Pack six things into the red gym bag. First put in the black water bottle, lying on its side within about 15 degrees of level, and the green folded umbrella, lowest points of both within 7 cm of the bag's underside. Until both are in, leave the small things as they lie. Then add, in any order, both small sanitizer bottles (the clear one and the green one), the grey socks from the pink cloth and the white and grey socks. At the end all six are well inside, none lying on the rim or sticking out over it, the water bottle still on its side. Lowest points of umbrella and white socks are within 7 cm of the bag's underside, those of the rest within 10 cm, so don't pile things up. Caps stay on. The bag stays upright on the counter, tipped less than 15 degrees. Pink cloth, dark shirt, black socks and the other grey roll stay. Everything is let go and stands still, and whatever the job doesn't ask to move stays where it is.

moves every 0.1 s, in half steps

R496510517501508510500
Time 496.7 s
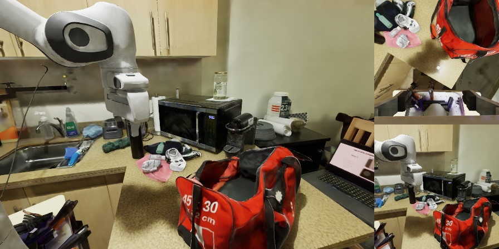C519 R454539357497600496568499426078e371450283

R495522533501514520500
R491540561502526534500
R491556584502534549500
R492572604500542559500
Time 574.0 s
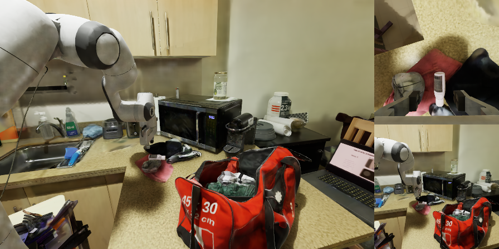C519 R443601457499600500509501600051e430481363

R485550533
R504528524
R515510514
R517500511
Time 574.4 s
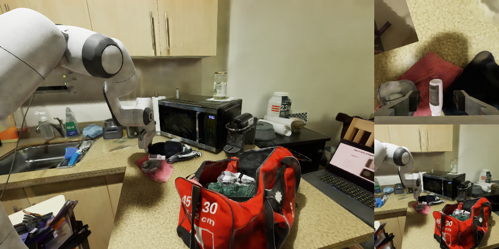C519 R441606460499600500510500600051e429486366

R513500509
R510500507
R508502505
R502502504
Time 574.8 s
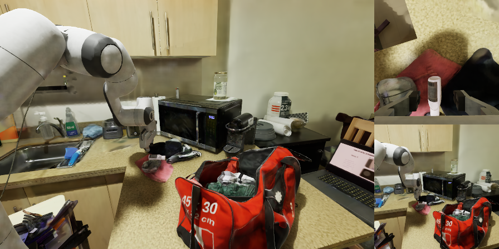C519 R442606461501600500510500600051e429486366

hold
hold
hold
hold
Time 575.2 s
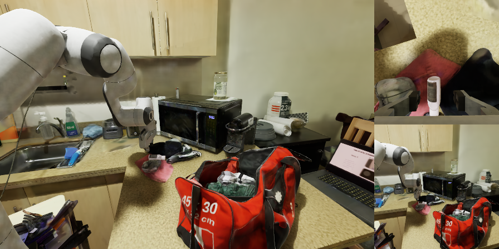C519 R442606461501600500510500600051e428486367

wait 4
R502520494
R500538488501498503500
R500556488
R499568487
R499568490
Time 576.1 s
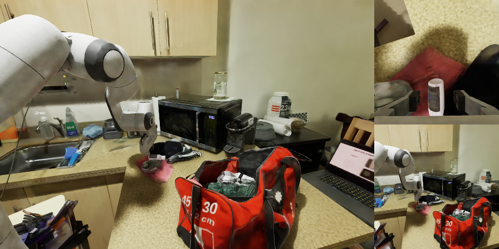C519 R442612459500600501511499599051e429489368

R500564496
R503556502499494497500
R503550507499494497500
R502532508499494497500
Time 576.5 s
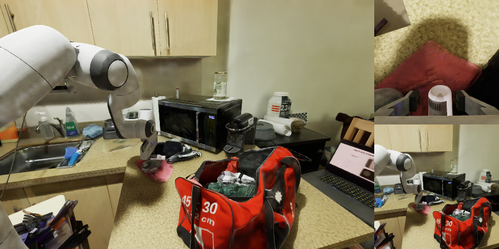C519 R442622458499600500511500599051e430495370

R502518508499494497500
R503506507500496496500
R504500505500496496500
R505498503
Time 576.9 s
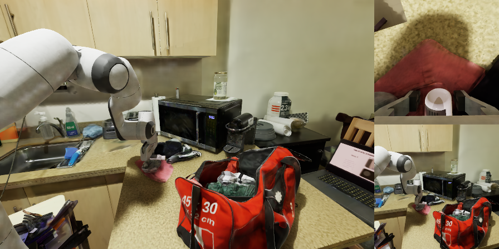C519 R442624459499600500510500599051e430497371

R503498502
R502500501501496498495
R502500501501498498495
R500500500500498500494
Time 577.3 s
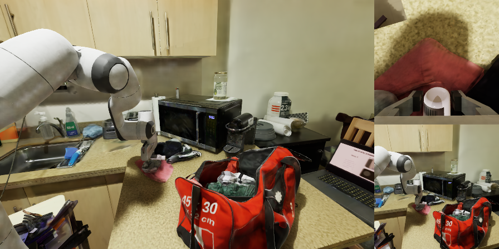C519 R442624459500600500509500600043e430497371

R501500498500500500494
R501500498500500500494
R501500498500500500494
R500500500500500500494
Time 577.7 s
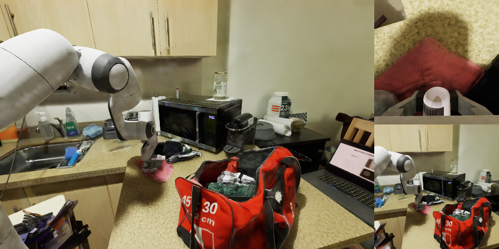C519 R442624459501600500509500600034e430497371

R498500499500500500494
R498500499500500500495
R498500499500500500495
R498472499500500500507
R498444499
